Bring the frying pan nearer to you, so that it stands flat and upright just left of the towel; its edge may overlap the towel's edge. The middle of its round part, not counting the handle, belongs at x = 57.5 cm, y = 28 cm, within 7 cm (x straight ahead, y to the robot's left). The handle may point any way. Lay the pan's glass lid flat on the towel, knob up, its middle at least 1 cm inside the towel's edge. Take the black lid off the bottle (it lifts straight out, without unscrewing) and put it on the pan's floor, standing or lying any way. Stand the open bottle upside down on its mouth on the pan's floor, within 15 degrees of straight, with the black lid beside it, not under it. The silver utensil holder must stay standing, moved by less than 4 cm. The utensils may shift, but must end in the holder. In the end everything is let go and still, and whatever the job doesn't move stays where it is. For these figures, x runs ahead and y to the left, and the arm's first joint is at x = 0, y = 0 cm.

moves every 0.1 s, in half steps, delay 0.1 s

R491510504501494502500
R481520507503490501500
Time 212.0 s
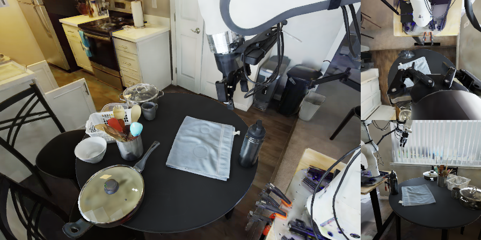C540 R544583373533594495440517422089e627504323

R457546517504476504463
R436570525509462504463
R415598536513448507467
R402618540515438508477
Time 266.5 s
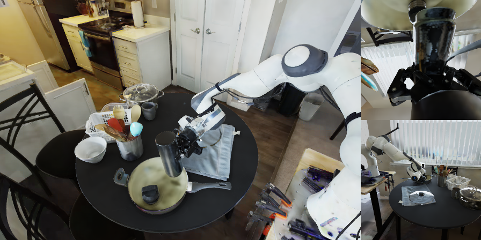C540 R481657377438500421578488439087e605573405

R479604497512504516490
R486596498511502508490
R487574497510500506490
R489556496509498504490
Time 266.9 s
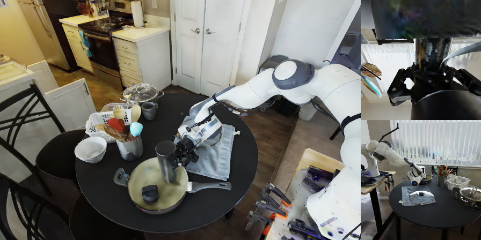C540 R479670378436498423577495436087e602585405

R490536494509498504490
R493524490509496504490
R496518488509496504490
R500514487509496504490
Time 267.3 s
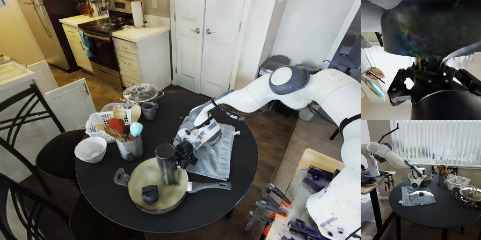C540 R477675379435498424576496435087e601590405

R502512486509496504490
R502512486508496503490
R502512486508496503514
R502510486508496503500
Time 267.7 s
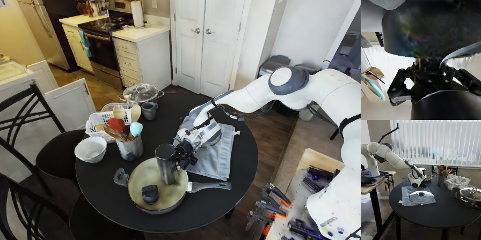C540 R477675378435498424576497435087e600590405

R500506491505496502500
R500506496
R504508498
R504506500
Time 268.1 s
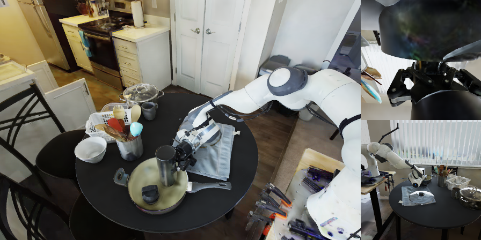C540 R477676377437499423577500437089e599590404

R504504500
R504502503
hold
hold
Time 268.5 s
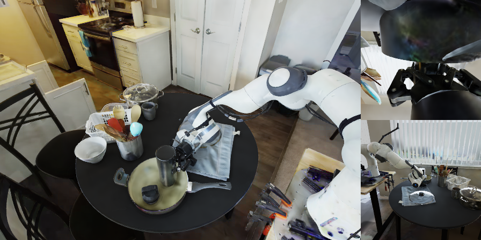C540 R477677377437500423577500437089e599590404

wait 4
R504498500
R506498504
R513496509
R520496517
R529492526
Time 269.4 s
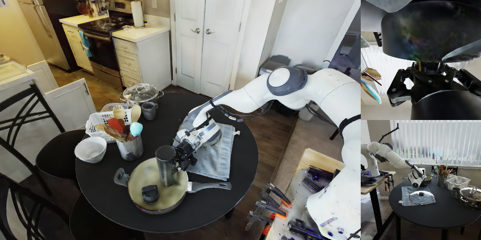C540 R478677378437500422578500437089e599590404

R536490531
R542480539
R546472544
R551454548
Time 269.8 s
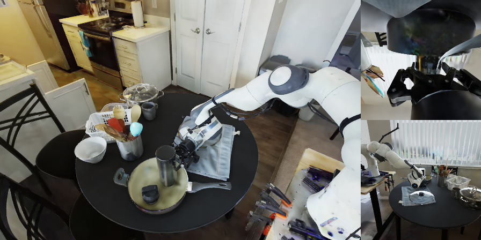C540 R482676382437500423577500437089e601588405

R554438549
R555412548
R554394545
R548386534
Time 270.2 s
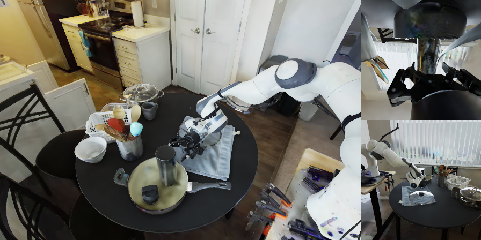C540 R488668390436499423577501436089e606582407

R539384525
R530406512
R522428505
R514456497
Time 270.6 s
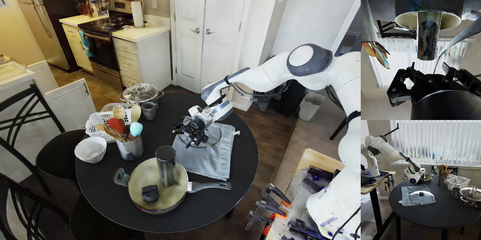C540 R493653396437501422578502437089e612571407

R507474496495502498500
R503484496493504499500
R502488499493504499500
R501488502493504499500
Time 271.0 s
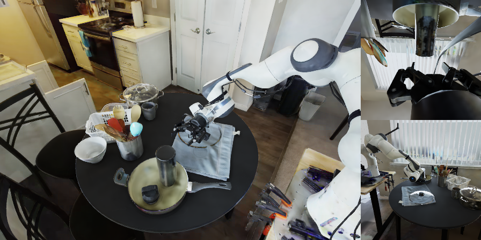C540 R494650395438502421579501438089e613567406

R500486504494506501500
R498486505494506501500
R497490504
R495498503
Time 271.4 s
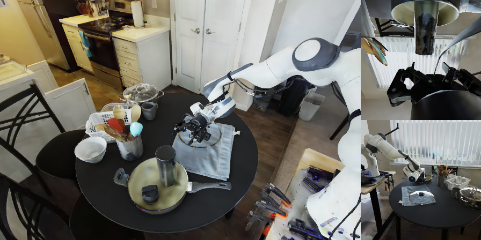C540 R495649395437500422578500437089e614567406

R494502501
R493506499
R493506499
R496504500
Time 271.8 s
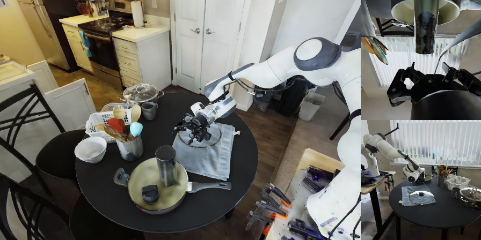C540 R495648395436499423577499436089e615567406

R496504502
R496504502
R496504502
hold
hold
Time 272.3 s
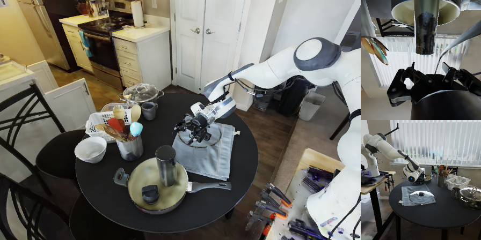C540 R494649395436500423577499436089e615567407

hold
R497500504
hold
hold
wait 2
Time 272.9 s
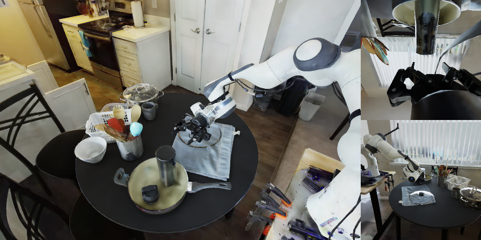C540 R494649396436499423577499436089e615567407

hold
hold
hold
hold
hold
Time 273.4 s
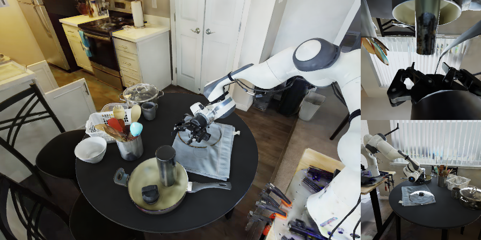C540 R494649396436499423577499436089e615567407

hold
hold
hold
hold
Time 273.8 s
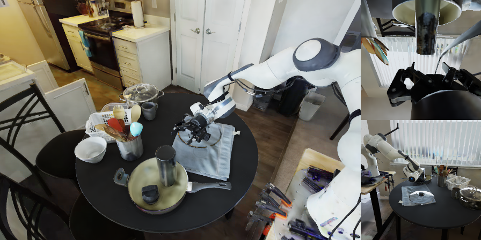C540 R494649396436499423577499436089e615567407

hold
hold
hold
hold
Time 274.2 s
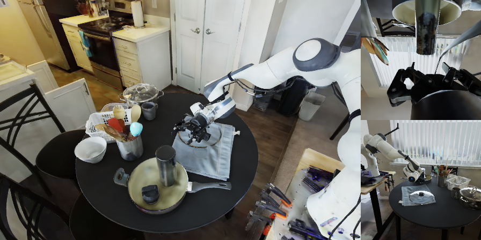C540 R494649396436499423577499436089e615567407

hold
hold
hold
hold
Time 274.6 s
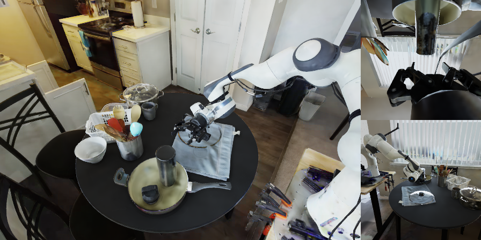C540 R494649396436499423577499436089e615567407

done
